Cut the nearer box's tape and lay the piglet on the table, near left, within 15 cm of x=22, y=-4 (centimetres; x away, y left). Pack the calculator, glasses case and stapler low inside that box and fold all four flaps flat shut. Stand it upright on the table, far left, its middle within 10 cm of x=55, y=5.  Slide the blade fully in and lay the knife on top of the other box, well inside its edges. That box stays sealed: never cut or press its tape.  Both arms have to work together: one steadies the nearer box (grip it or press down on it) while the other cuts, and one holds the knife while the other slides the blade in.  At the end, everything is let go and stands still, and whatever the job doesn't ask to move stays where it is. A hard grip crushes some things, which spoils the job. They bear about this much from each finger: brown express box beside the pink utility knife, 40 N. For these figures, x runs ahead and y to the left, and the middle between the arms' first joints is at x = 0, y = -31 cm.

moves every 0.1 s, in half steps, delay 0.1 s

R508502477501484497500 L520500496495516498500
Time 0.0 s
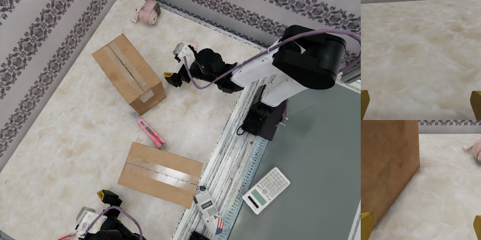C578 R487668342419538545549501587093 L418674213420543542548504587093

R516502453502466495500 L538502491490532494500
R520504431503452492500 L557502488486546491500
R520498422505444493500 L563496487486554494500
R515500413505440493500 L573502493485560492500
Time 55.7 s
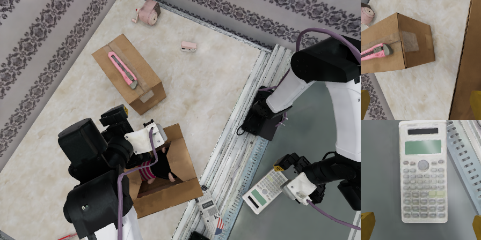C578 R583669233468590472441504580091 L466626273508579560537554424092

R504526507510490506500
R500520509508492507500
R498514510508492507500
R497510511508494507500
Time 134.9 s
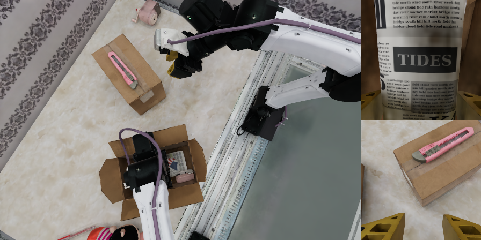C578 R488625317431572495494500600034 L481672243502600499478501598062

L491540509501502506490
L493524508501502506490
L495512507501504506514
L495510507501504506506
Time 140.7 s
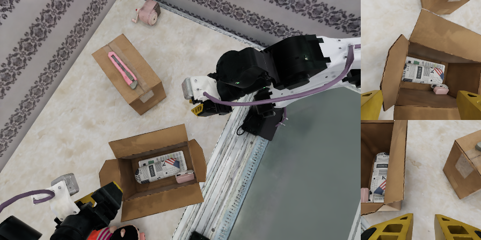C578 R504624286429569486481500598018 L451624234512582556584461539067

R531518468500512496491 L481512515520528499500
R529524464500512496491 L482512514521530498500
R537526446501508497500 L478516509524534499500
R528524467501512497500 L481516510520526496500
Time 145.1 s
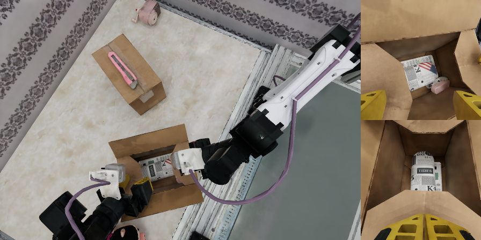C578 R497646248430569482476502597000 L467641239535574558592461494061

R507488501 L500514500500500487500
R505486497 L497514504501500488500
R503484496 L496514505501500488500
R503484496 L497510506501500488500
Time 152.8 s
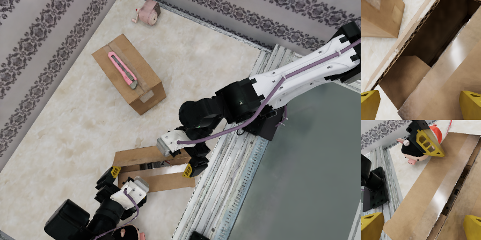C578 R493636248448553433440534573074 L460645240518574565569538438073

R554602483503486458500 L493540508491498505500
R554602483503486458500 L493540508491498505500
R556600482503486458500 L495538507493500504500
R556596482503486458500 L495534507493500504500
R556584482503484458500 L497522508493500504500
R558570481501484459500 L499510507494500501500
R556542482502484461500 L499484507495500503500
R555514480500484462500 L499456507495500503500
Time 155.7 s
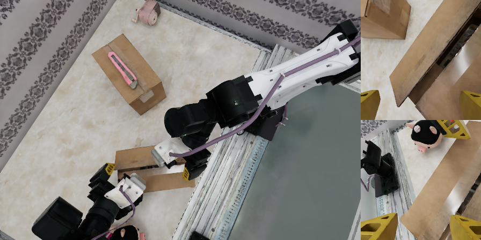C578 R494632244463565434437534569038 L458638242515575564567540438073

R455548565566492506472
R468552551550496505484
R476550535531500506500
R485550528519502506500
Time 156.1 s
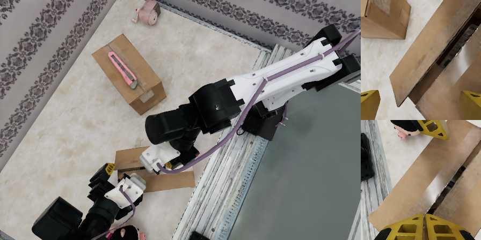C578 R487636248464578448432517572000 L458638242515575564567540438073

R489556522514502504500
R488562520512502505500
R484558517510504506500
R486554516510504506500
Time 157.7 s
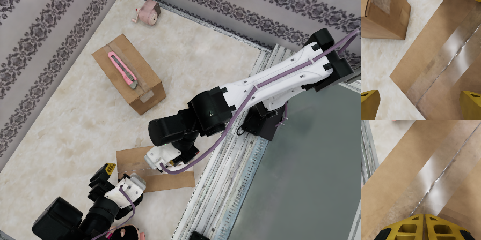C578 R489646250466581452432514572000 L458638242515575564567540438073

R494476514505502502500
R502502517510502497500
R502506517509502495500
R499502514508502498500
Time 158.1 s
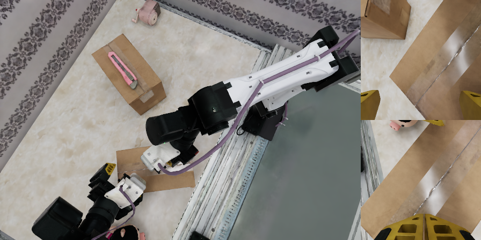C578 R487640250464580452432513572000 L458638242515575564567540438073

R496500514507502501500
R495500512505502502500
R496500509
R496500505
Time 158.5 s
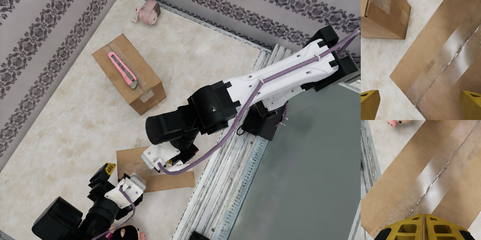C578 R487640251464581454433512573000 L458638242515575564567540438073

hold
hold
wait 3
R525492516497494504500 L500494475500490491500
R548486531496490509500 L502488449498480483500
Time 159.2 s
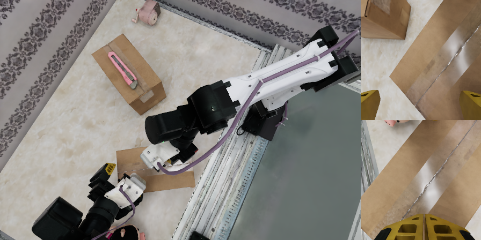C578 R487640252464582455433510573000 L458638242515575564568539438073

R562482535494486510500 L505486441496476480500
R578480536489484513516 L502492431499472480507
R580486537487482514516 L504500430501472481507
R585498541487482514512 L503512428501470481500
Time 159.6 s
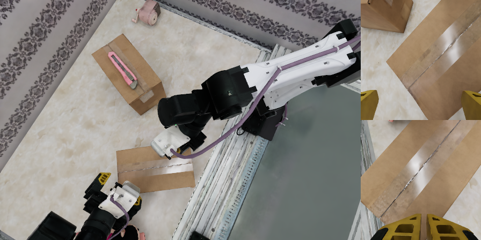C578 R493637260460579454431506572009 L457637235514575565577533446078

R575512539485484519526 L494534433504464482509
R566524535485484524526 L486550439505460484509
R545522517486486521513 L487542459506468490500
R512524496486486525524 L485544488511476499505
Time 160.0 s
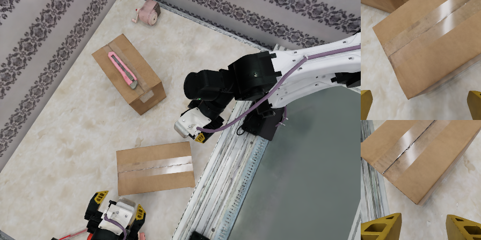C578 R505641271455575452430504571040 L456643224511574566589521461087

R488530481486488530524 L489554508514482506505
R483538480486492530512 L492560511514484506500
R478540471487492527516 L496554514513488507500
R470530461484492526516 L497540515512494510500
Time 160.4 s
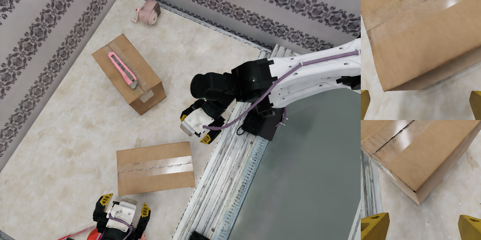C578 R505650271452571449428501570068 L457655223509573568594517470092

R472528456485492524508 L503534514512500510500
R477528456486492516500 L504528512510500511500
R482518462487494514500 L502520508510500511500
R491514471489496510500 L503510505508500507500
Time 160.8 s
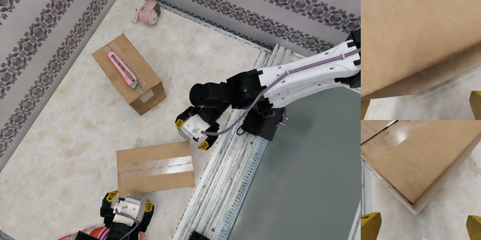C578 R502657268448567447427497568079 L458662224508572569594517472092

R500512475491494505500 L501504502506500508500
R506516477494494501500 L503500501506502506500
R509520479494496497500 L505502497
R514522479494494497500 L507504496502502504500
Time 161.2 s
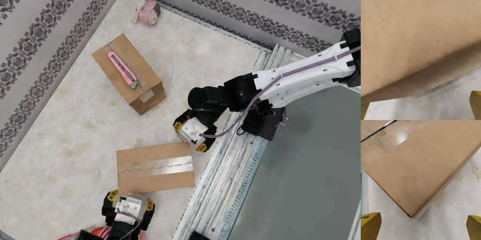C578 R501659266448566445426497567079 L458663225508571570594517472092

R515522481494496497500 L509506495
R515524481494496497500 L511508494
R513518482494496497500 L511508494501502502500
R511514483495496498500 L511506494
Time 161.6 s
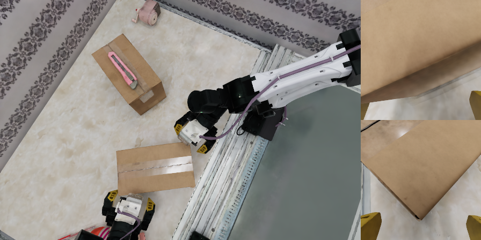C578 R502662265450567445425499566079 L458663225508571570594517472092

R509508484493496499500 L509504495
R508506485494496501500 L509504495
R509506486494498501500 L509504495
R509506486494498501500 L509504495
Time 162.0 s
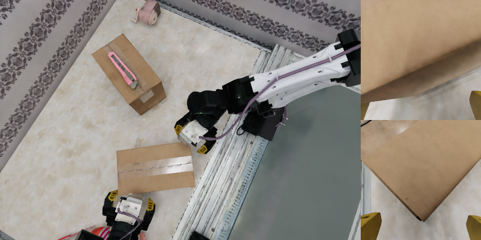C578 R502662265451567445425499566079 L459664225508571570594517472092

R510504488496498500500 L507502496
R504496491
R501492493 L498496501
R501494497 L496496502
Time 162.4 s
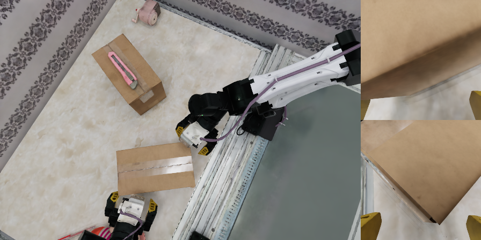C578 R503664264451567444425500566079 L460664224509571570594516471092

R501496497 L496498502
R504496498
R504496498
hold
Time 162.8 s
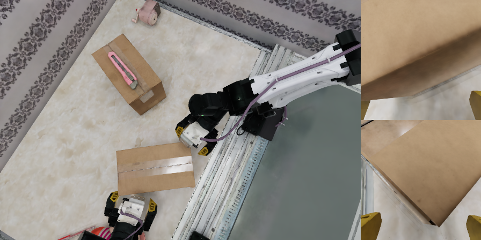C578 R503663264451566444425500566079 L460664224508571570594518471092

hold
R502504499
R502504499
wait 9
R485500490500502500500 L498500517500498500500
R470498477498504501500 L495498534500496500500
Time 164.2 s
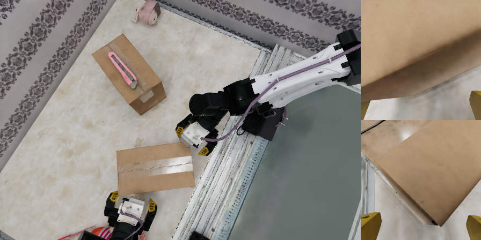C578 R503663263451566443424500565079 L460664224508570570594518471092

R464490474498504505500 L503498539501498497500
R454474477498506513500 L507502535499500494500
R446454488498508522500 L514504522499502489500
R443444491498506526500 L522506516500504487500
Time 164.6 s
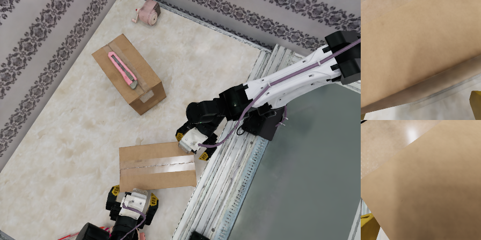C578 R503667259455568442423504564079 L461663229508569572593520470092

R443438491497506529500 L527506513501508484500
R443434491495506530500 L532504513501510481500
R449440493496504527500 L530506509500508482500
R452442494497504524500 L530506509500508482500
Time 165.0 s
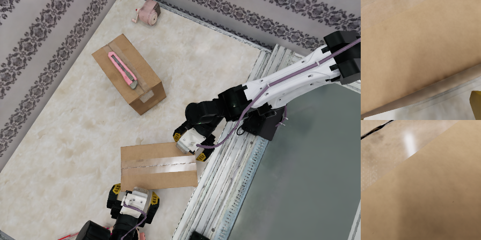C578 R501665259453566442424502565079 L462663230509569572593519470092

R452438494495504525500 L530502509501508481500
R451432492496504527500 L531498511502508483500
R450420490494502528500 L531490511502510483500
R449410489493502529500 L530482514504510482500
R450400490493502529500 L530474514504510482500
R450392490494502531500 L530464514504510482500
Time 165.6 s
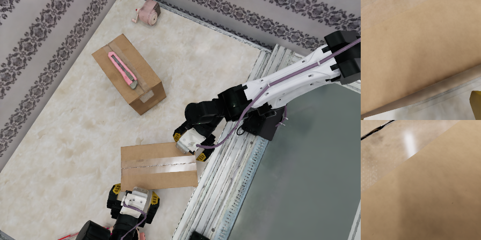C578 R501665259453567442424503565079 L462662230510569572594518470092

R450382490494502531500 L530456514505510484500
R452376491494502531500 L532454513505510484500
R452368491493502533500 L531452511506510486500
R451366492492502536500 L531448511506510486500
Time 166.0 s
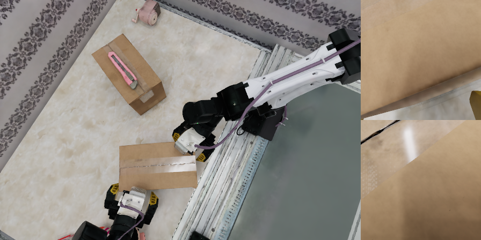C578 R501661259455569443424505565080 L461659230510569572594517470092

R448366491491504539500 L529450512508510489500
R445370491490504541500 L527452513509510491500
R448380491490504541500 L531462511508510489500
R448390491490504541500 L531470511507510487500
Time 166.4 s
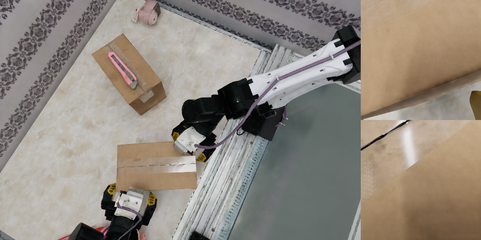C578 R501656258456569443424505565080 L461655231510568572594518470092

R446392492490504541500 L531474511507510487500
R446394492490504541500 L531474511508510489500
R446394492490504541500 L531474511508510489500
R446394492490504541500 L531474511508510489500
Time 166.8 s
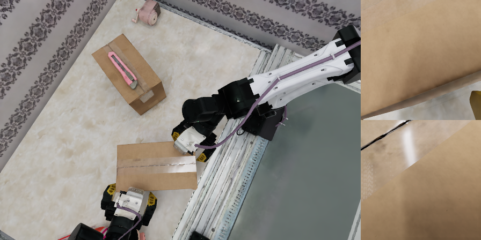C578 R501655258455569443424505565080 L461654231510569572594517470092

R446400492491504539500 L531476511506510490500
R448406491491502539500 L530482509505512488500
R448408491491502539500 L530482509505512488500
R448410491491502539500 L531484508506512490500
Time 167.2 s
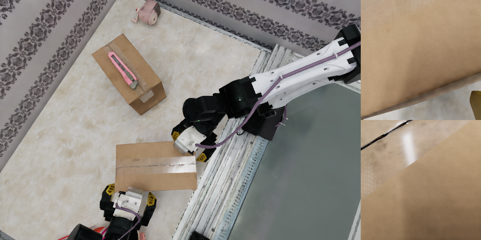C578 R501654259455568442424504565080 L461653231510568572594518471092

R448410491491502539500 L531488508506512490500
R448410491491502539500 L531488508506512490500
R448410491491502539500 L531488508506512490500
R424408484489500540500 L512488501506512490500
R397404475488496542500 L494490492506512490500
R373404470488494542500 L473490487507510487500
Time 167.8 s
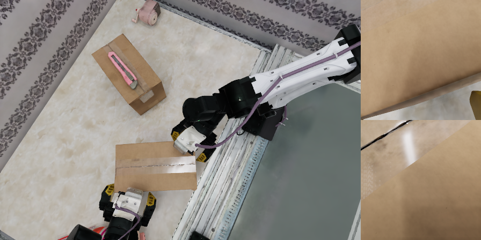C578 R500653258455568442424504565080 L460652230509568573594518471092

R388410473488494542500 L487498493504512486500
R391410474488492545500 L487502493506512486500
R380408470484490547500 L481500490506510486500
R388406471484492547500 L487500493506510486500
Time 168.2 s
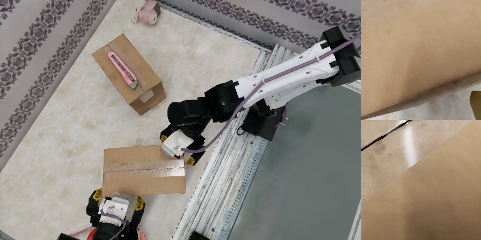C578 R492653256456568442423504564080 L453651228508568573594519473092

R378404470481490551500 L480500492506508486500
R397402475481492551500 L495502496505510484500
R378402470480490551500 L479502491504508482500
R396402474481490551500 L495504496504510482500
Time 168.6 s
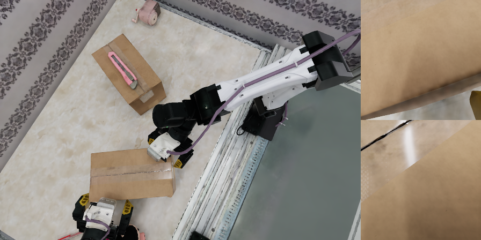C578 R482654253456566439422505562080 L443651225505567574595519475092

R382404470480488551500 L485504492503508480500
R390404472480488551500 L492506493505506479500
R374404467478488552500 L477506490504504478500
R395402472481490551500 L495508496504506478500
